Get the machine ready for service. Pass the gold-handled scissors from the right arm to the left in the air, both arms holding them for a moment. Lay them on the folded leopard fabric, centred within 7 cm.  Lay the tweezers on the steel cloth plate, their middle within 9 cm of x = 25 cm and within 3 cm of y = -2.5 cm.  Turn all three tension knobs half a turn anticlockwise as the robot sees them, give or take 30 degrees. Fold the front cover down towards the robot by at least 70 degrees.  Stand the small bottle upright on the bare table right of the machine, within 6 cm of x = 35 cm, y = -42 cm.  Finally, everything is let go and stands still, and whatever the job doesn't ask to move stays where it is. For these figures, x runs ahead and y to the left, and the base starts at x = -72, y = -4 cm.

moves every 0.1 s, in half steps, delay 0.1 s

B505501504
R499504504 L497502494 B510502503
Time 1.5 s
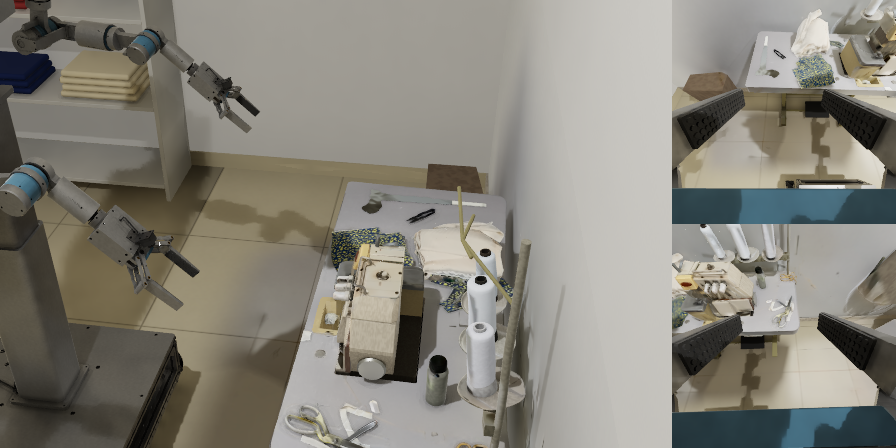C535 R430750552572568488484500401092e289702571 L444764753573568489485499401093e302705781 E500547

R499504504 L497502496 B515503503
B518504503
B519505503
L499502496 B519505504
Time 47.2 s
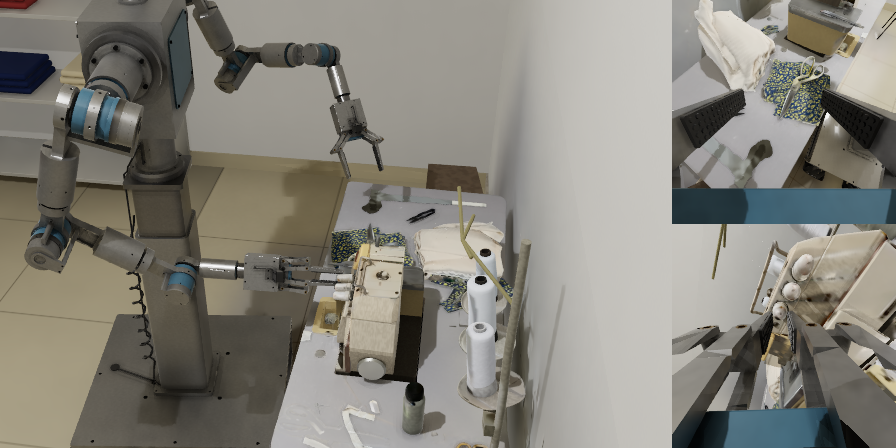C535 R502790615599501489494585448019e345750611 L520793729527574439408501460092e428742819 E500547

R500500496462500505514
R500502498486500500512
R500500498496500498510
hold
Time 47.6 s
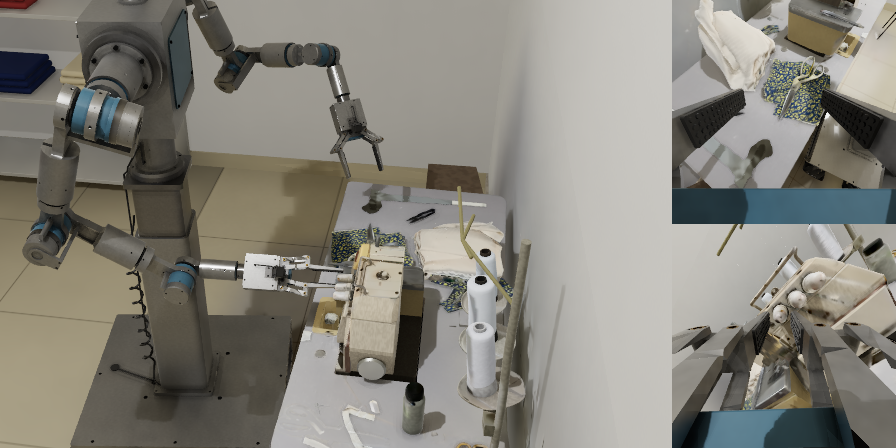C535 R502790614599500489492570429029e345749613 L520793729528574439408501460092e428742819 E500547

hold
hold
R500500502538500497506
R500500504576500493506
R500500502594500490500
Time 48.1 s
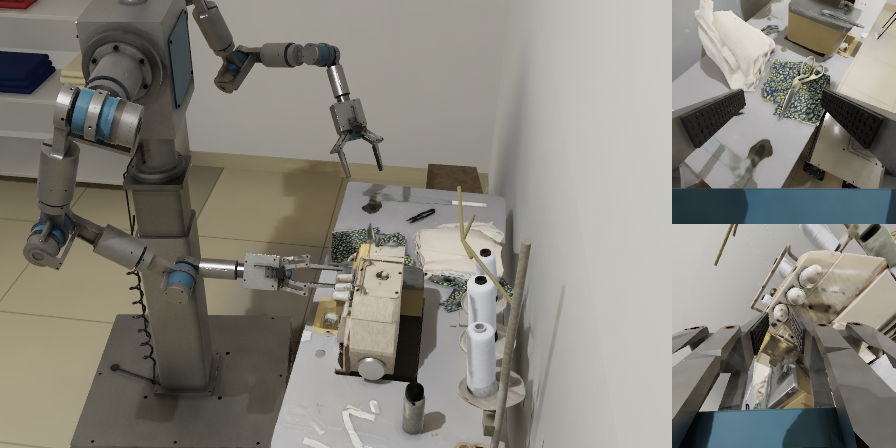C535 R502789615599500489494587452033e345749611 L520793729528574439408501460092e428742819 E500547

R500496500604502488500
R498498486564502493500
R498500472524500496500
R495502464508500498500
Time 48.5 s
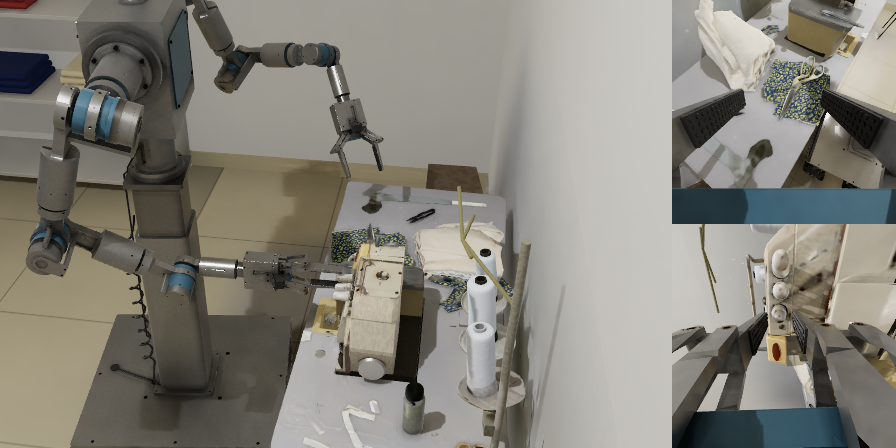C535 R501789613599501488499600498033e345751606 L520793729528574439408501460092e428742819 E500547

R493500460
R496500472524500498500
R498500486548500495500
R500500496562500493500
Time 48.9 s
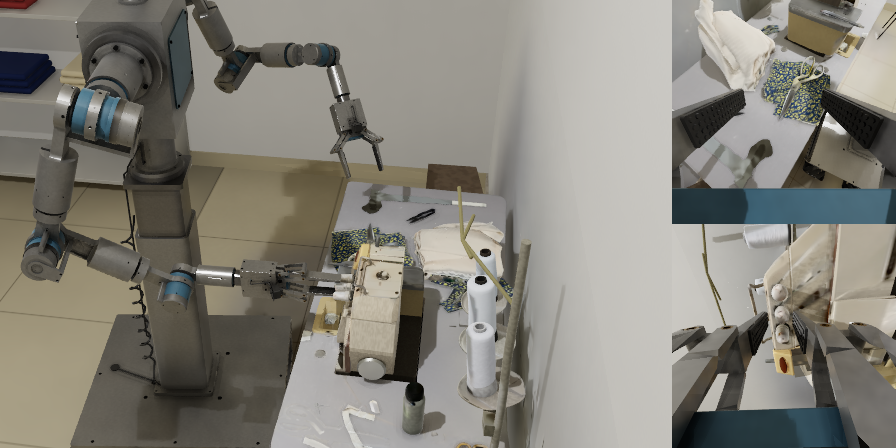C535 R501789606599500488501599514033e344751600 L520793729528574439408501460092e428742819 E500547

R500502498570500491500
R500502500544500495475
R500500500518500498475
R500502500498500500485e502502492
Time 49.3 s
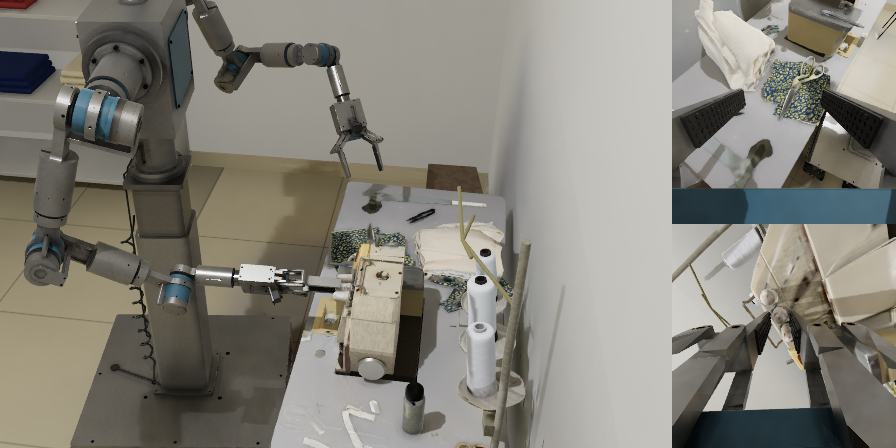C535 R500789606599501488505587550022e345751596 L520793729528574439408501460092e428742819 E500547

R500502500482500502491
R500500500448500507491
R500500500418500509491
R500500500406500510490
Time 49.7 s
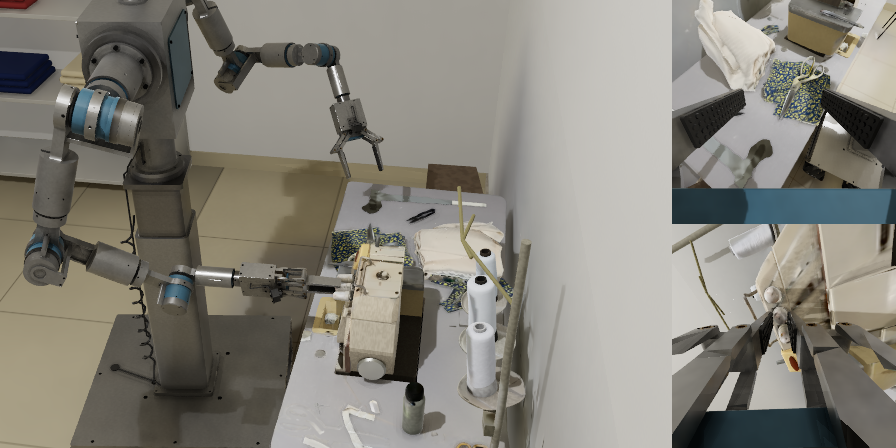C535 R500789606599501488502597523019e345751597 L520793729528574439408501460092e428742819 E500547

R500500498402500512490
R500500498418500509490
R500500500436500507490
R500500500464500505514
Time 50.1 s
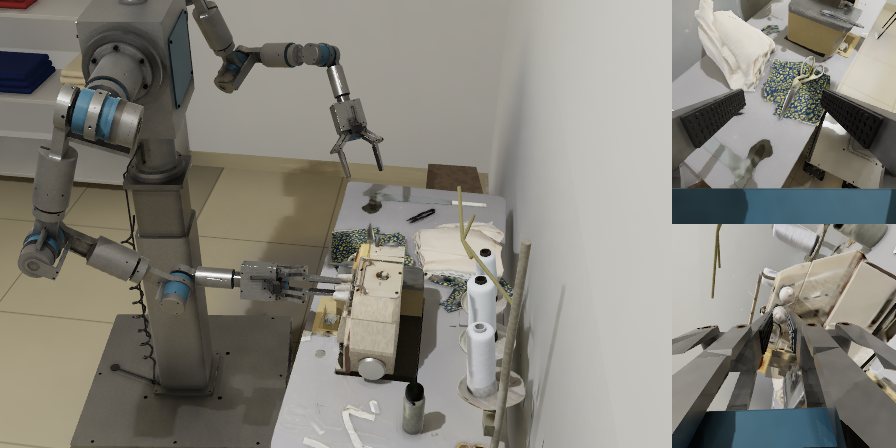C535 R500790606599501489494588454019e344750603 L520793729528574439408501460092e428742819 E500547

R500500498488500502512
R500500500528500498510
R500500500560500493500
R500500502584500489500
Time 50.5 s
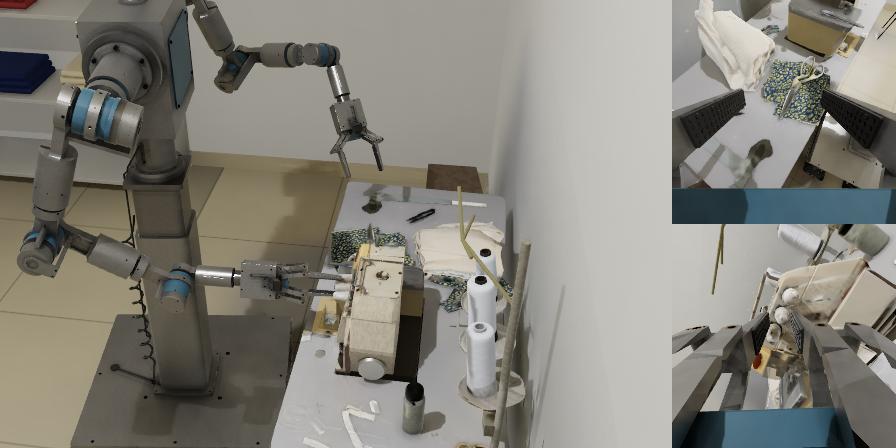C535 R500789606599501488495593464029e344750603 L520793729528574439408501460092e428742819 E500547

R500500498602500488500
R500502500598500488500
R502502500590500489500
R502500500554500493480
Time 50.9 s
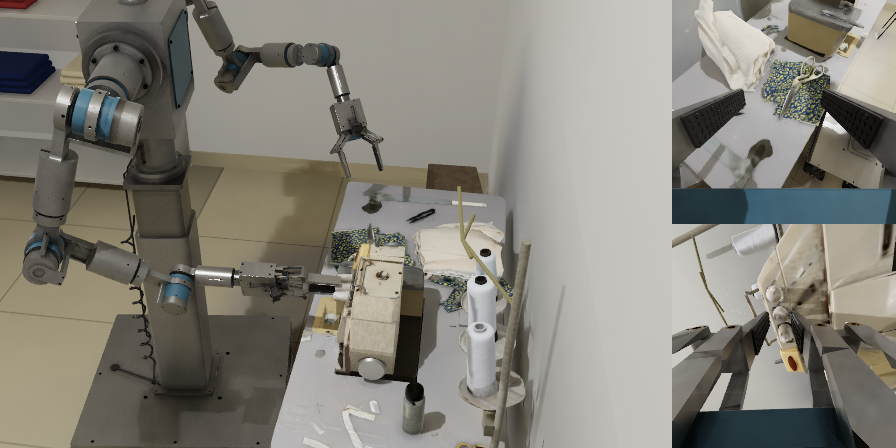C535 R500789606599500488504593535029e345751596 L520793729528574439408501460092e428742819 E500547

R500500498522500498480
R500500500498500502487
R500500500482500502490
R500502500448500505490
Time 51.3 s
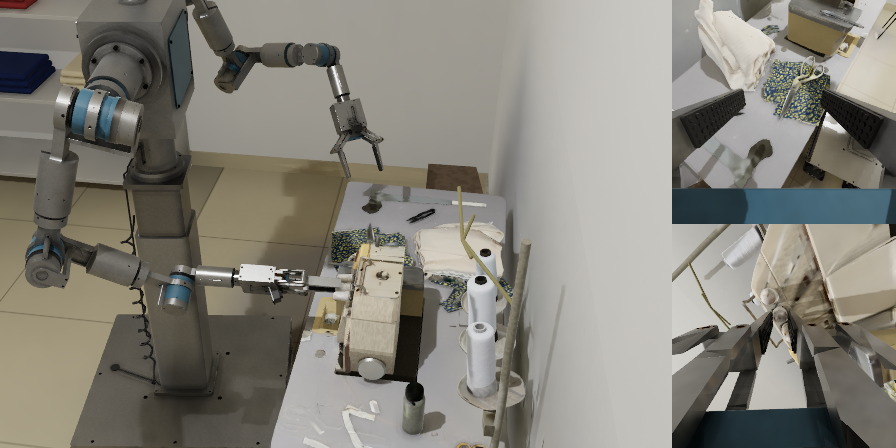C535 R501789606599500489505589545020e345752595 L520793729528574439408501460092e428742819 E500547

R500502498418500509490
R500500498406500512490
R500500498402500512490
R500500498418500509490
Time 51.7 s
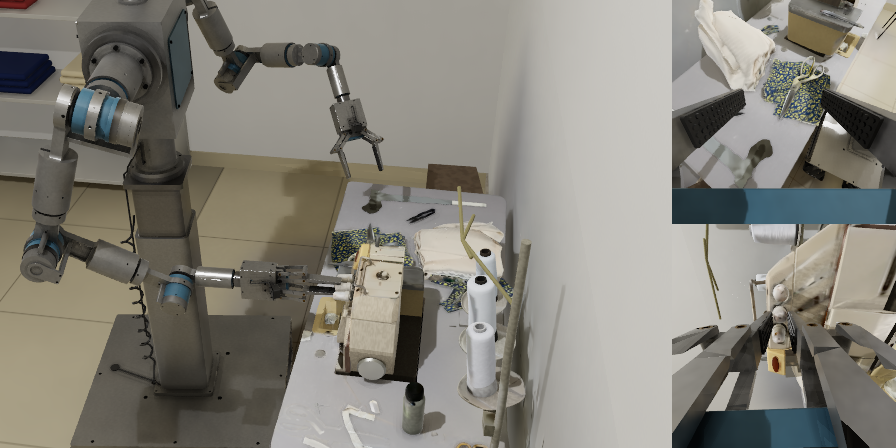C535 R501790606599501489498599486020e344751599 L520793729528574439408501460092e428742819 E500547

R500500498436500507490
R500500500464502505514
R500500500488502500512
R500500500528500496509e502506478
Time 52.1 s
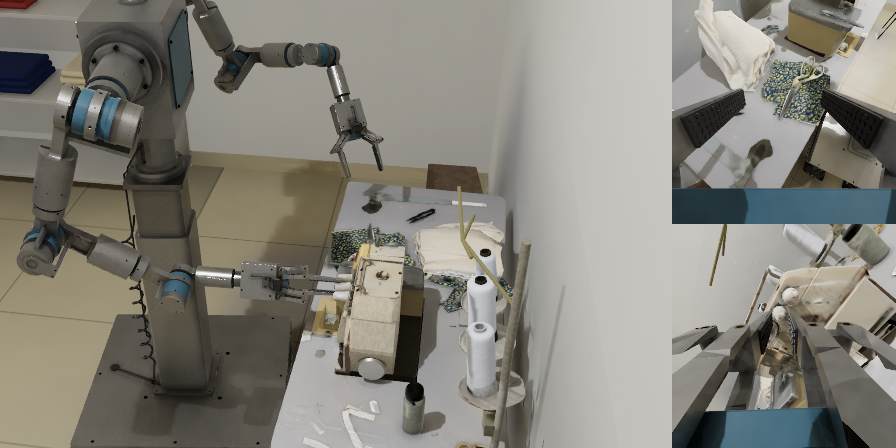C535 R501789606599501488494586450025e344750604 L520793729528574439408501460092e428742819 E500547

R500502500560500493500e503506464
R500500498586500491500
R500500500602500488500
R500500498596500488500
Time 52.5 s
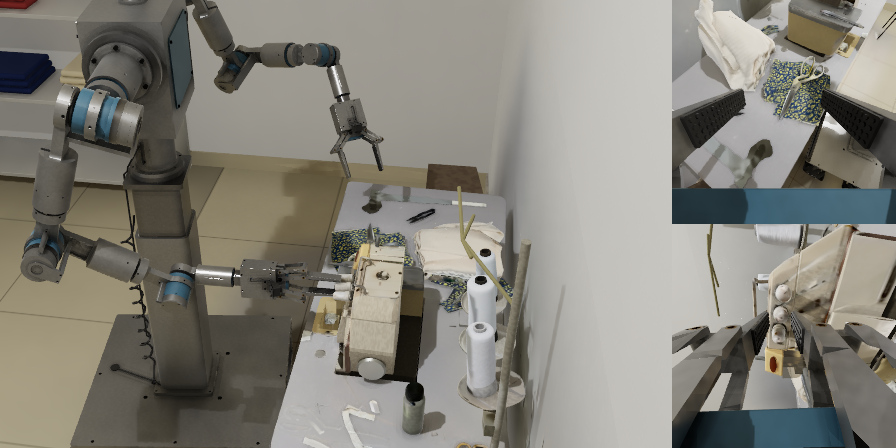C535 R500789606599501488499600499029e344751599 L520793729527574439408501460092e428742819 E500547

R500502500590500489500
R500502500554500493479
R500500498522500498479
R500500498498500500488
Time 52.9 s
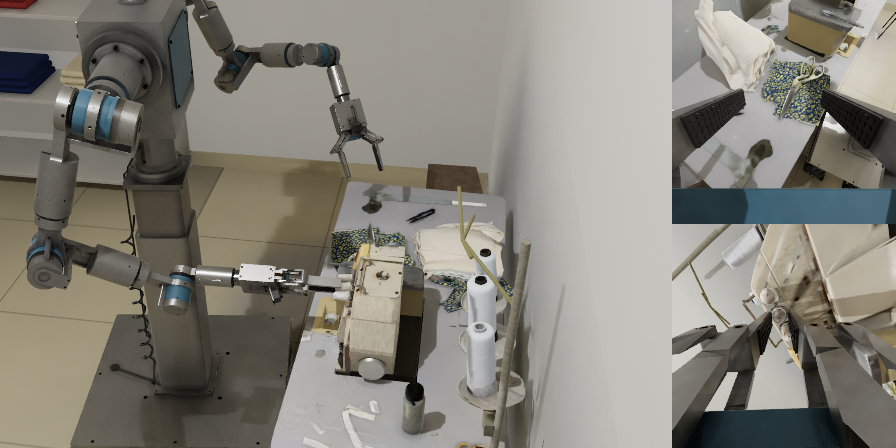C535 R500789606599500488506587549021e346752593 L520793729528574439408501460092e428742819 E500547

R500500500482500502491
R500502500448500507491
R500502500418500509490
R500500498406500512490
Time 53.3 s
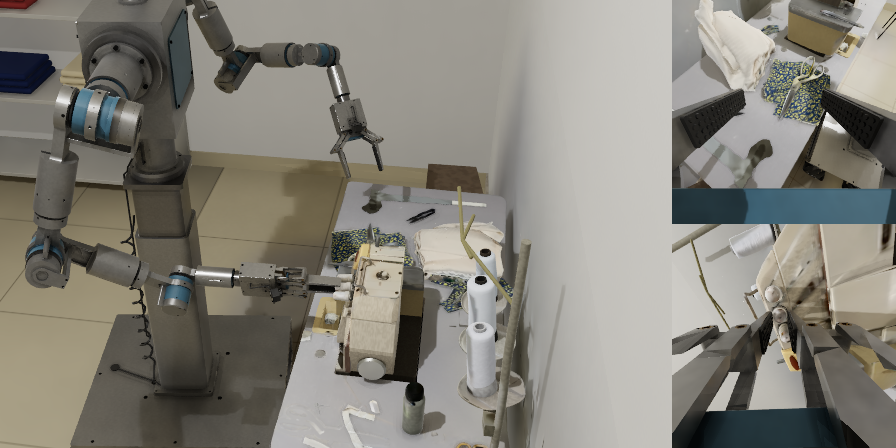C535 R500789606599500489502597523020e345752595 L520793729528574439408501460092e428742819 E500547

R500500498402500512490
R500500498418500509490
R500502498436500507490
R500500498464500505514
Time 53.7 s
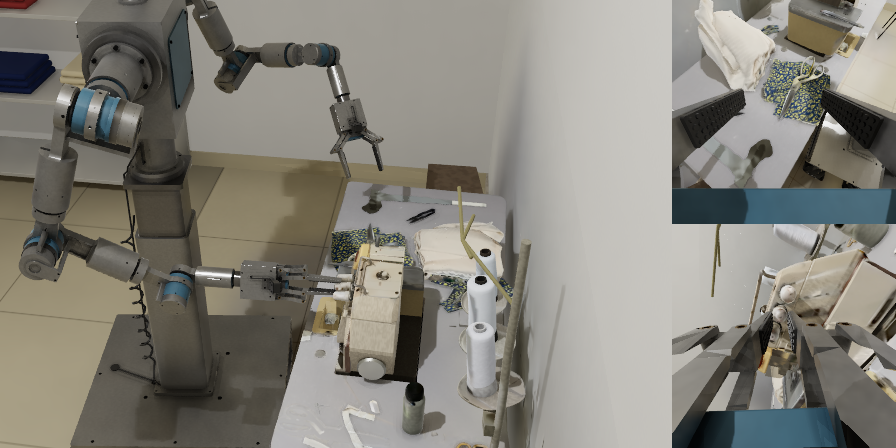C535 R500790607599501489495591458019e344750601 L520793729528574439408501460092e428742819 E500547

R500500498488500502512
R500500498496500500510
hold
hold
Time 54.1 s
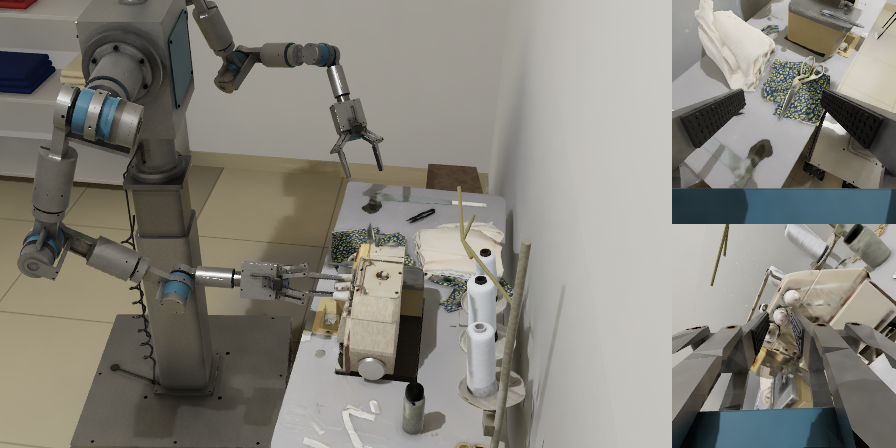C535 R501789606599501489494586449029e344750601 L520793729528574439408501460092e428742819 E500547

hold
R500500500526500496505
R500500500552500493505
R500500500564500493500
R500500500570500493500
R500502488544500495500
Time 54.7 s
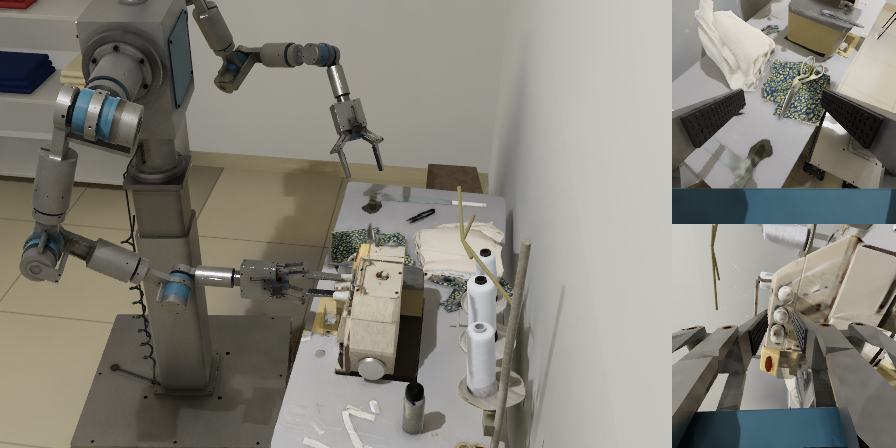C535 R500789606599501488498599486033e344751599 L520793729528574439408501460092e428742819 E500547

R498502474516500498500
R495500464
R493500462
R496502474536500495500
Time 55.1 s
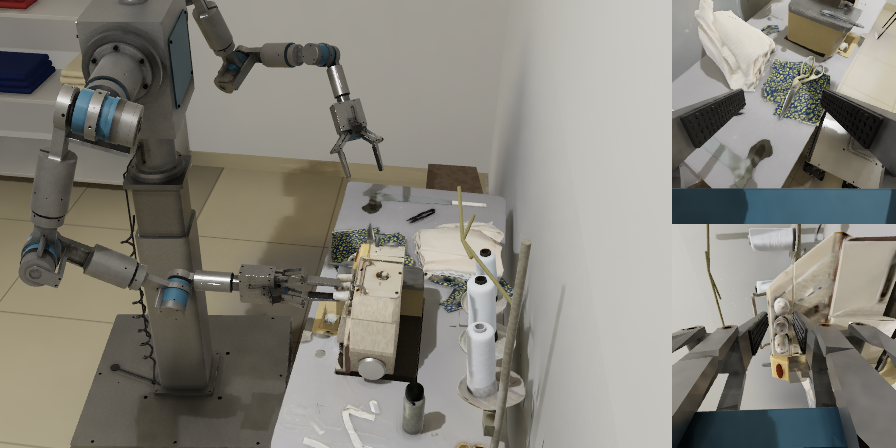C535 R500789600599500489500600501033e344751592 L520793729528574439408501460092e428742819 E500547

R498504488572500491500
R500504496592500491500
R500504500604500488500
R500504502566500493476
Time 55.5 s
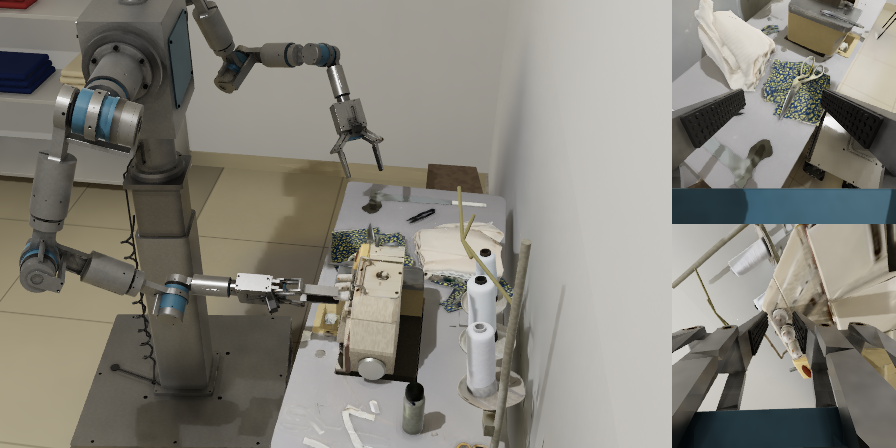C535 R499790598599501488506583555033e345751587 L520793729527574439408501460092e428742819 E500547

R502502500526500498476
R502500500498500500485
R500500500480500502491
R500500498442500507491
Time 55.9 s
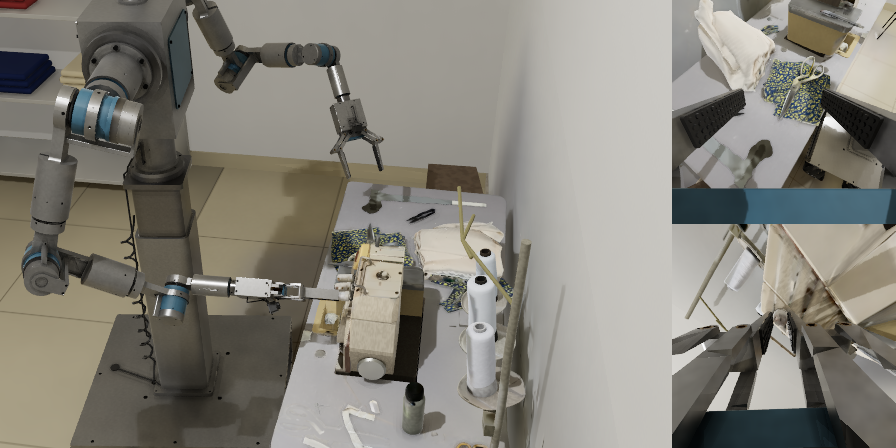C535 R499790598599500488508574567019e345751585 L520793729527574439408501460092e428742819 E500547

R500498498410500510491
R500498498396500512490
R500498496390500514490
R500496498392500512490
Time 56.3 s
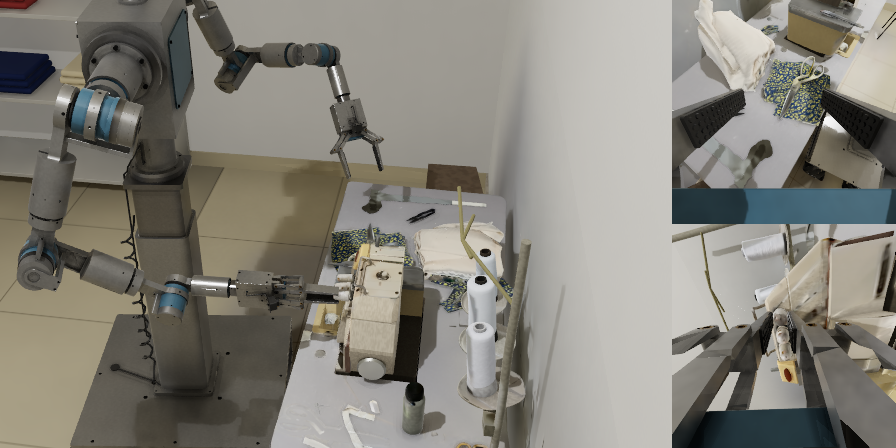C535 R499789598599501489498600494019e343750591 L520793729527574439408501460092e428742819 E500547

R500496500394500512490
R500498500414502510490
R500498500434502507490
R500500500462500505514e498500508
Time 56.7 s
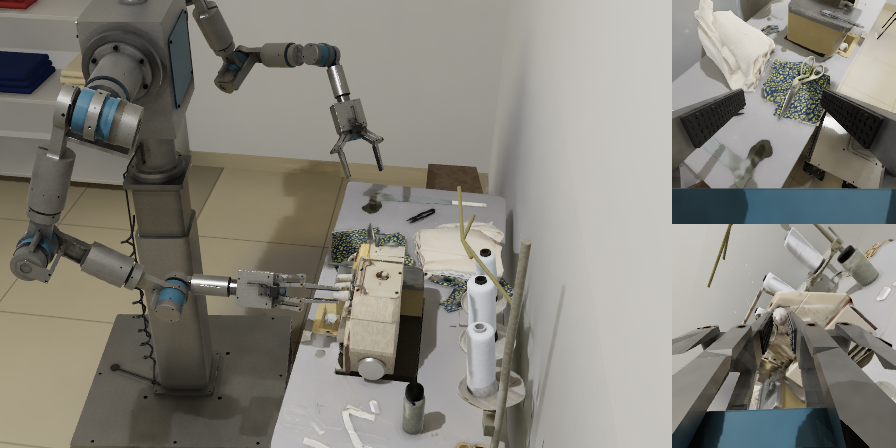C535 R499789598599501489492578437019e342750597 L520793729527574439408501460092e428742819 E500547

R500500498486500502512e500500496
R500500496532500495510
R500502498572500491500
R500504498594500488500
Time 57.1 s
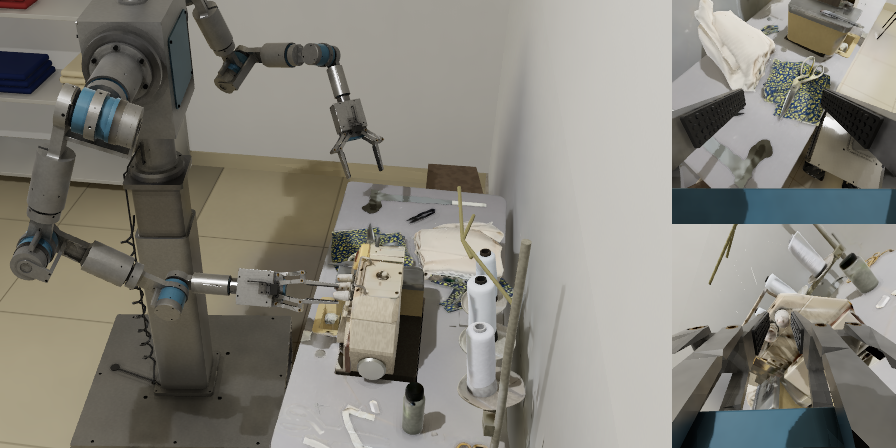C535 R499788598599500488493583444029e342750597 L520793729527574439408501460092e428742819 E500547

R500504500608500488500
R500504498610500488500
R502504500610500486500
R502504500602500486500
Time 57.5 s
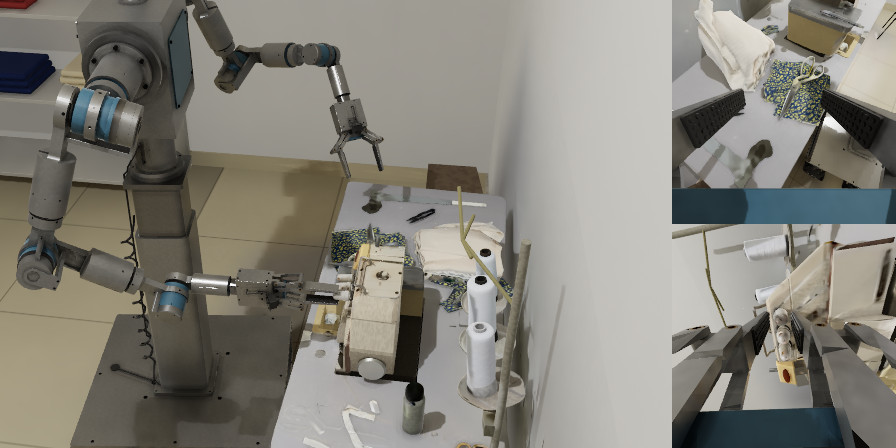C535 R499789598599501488503594533029e344751588 L520793729527574439408501460092e428742819 E500547

R500504500592500488500
R500502500556500493480
R502500500524500498480
R500500500498500500487
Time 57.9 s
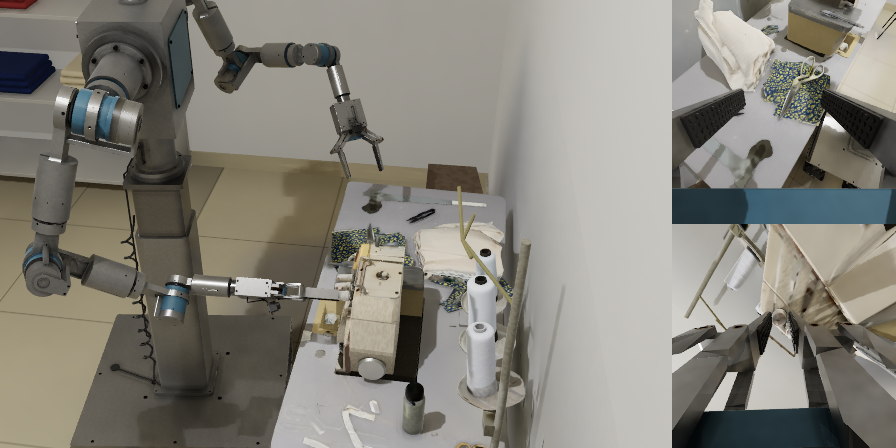C535 R499790598599500488508571570021e346751583 L520793729527574439408501460092e428742819 E500547

R500502498480500502491
R500500500442500507491
R500498498410500512491
R500498496396500512490
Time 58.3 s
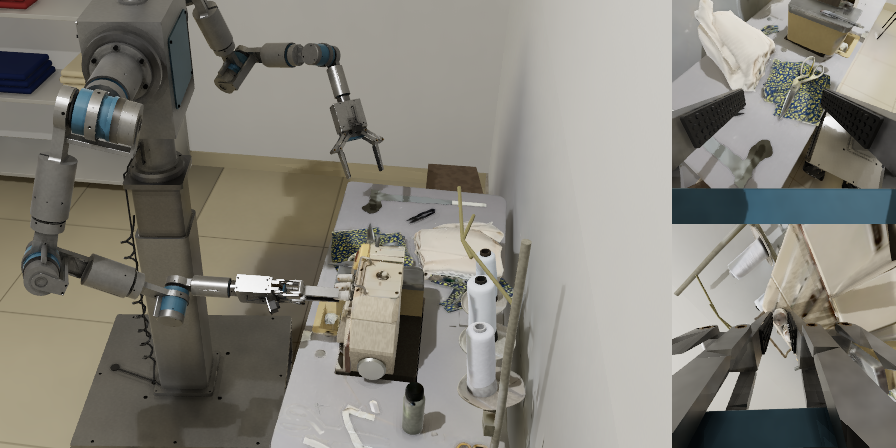C535 R499789598599500489505590544019e345751585 L520793729527574439408501460092e428742819 E500547

R500498498390500512490
R500498498392502514490
R500496498394502514490
R500498500414500509490
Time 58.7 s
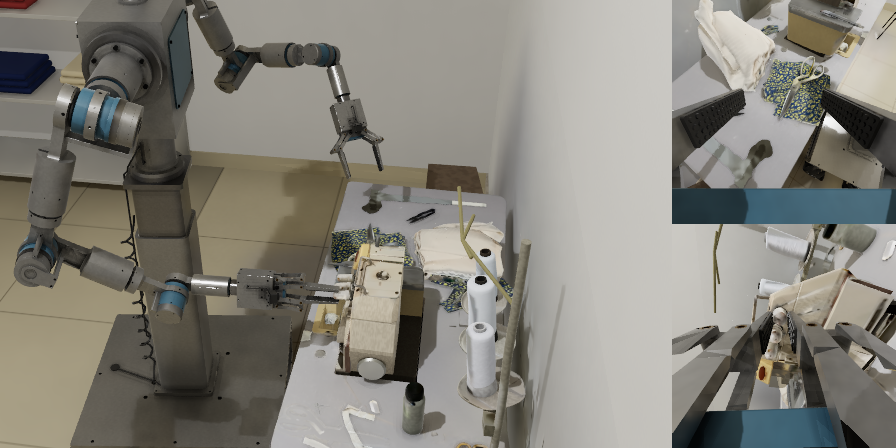C535 R499789599599501489495593463019e343750593 L520793729527574439408501460092e428742819 E500547

R500498500434500507490
R500498500462500505514
R500500498486500502512
R500500500496500500510
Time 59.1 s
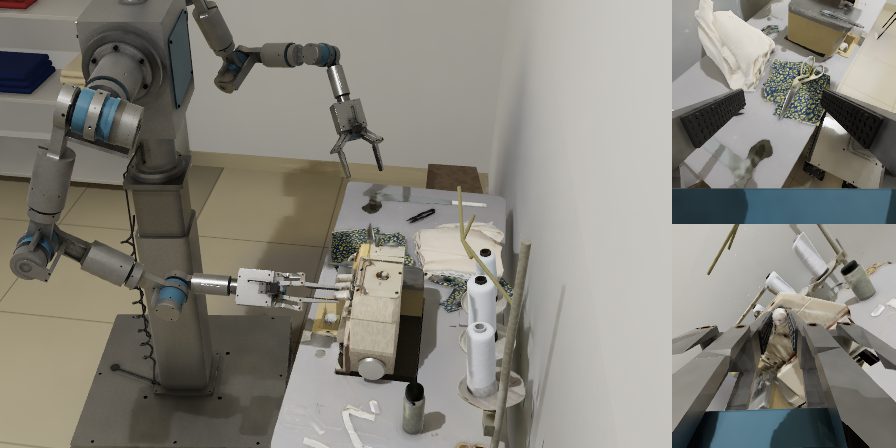C535 R499789598599501488491570430029e342749598 L520793729527574439408501460092e428742819 E500547

hold
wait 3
R486500502
R472500504
R462518515486500506511
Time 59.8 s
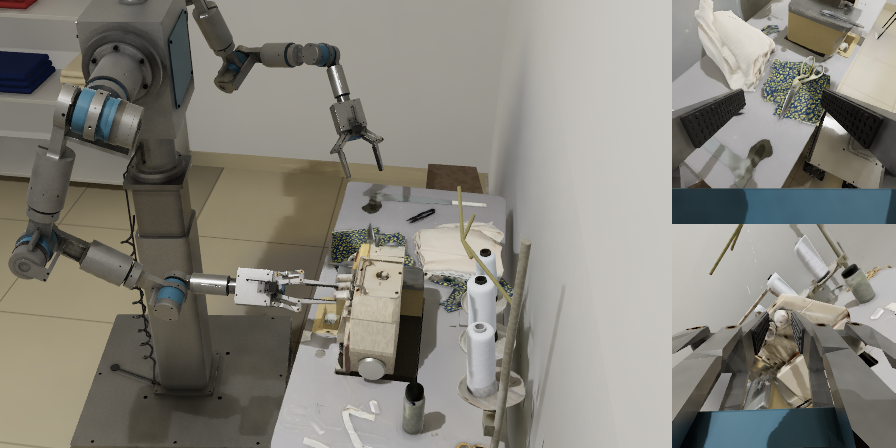C535 R497788598599500488491570429029e340748599 L520793729528574439408501460092e428742819 E500547

R460530525472498510511
R485548534458498515526
R511562538446498519521
R521564542442498521533
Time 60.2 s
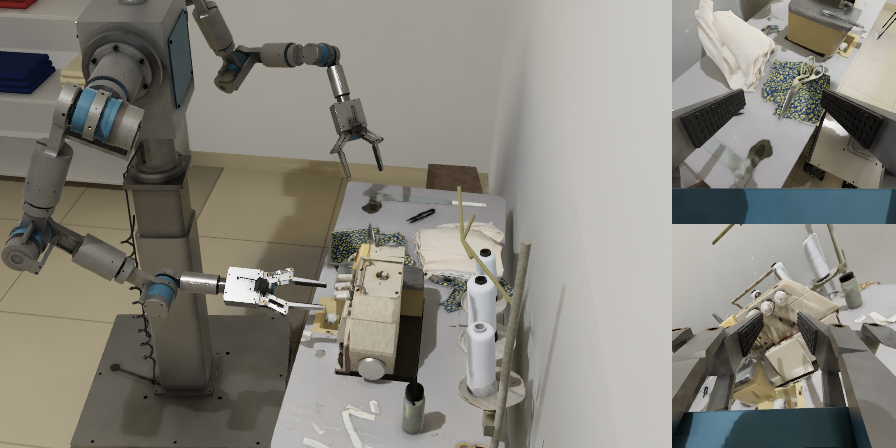C535 R493797605599507488487543411056e339747606 L520793729527574439408501460092e428742819 E500547

R521564542442498523522
R527562536450498519528
R533560529456498517517
R534540513476498508511
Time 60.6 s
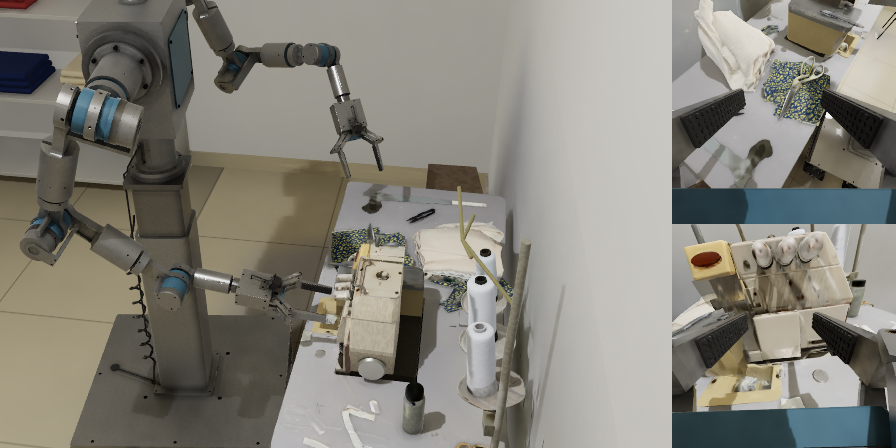C535 R498809611598516486485506401086e346748617 L520793729527574439408501460092e428742819 E500547

R534520501
R518510496
R506502500
hold
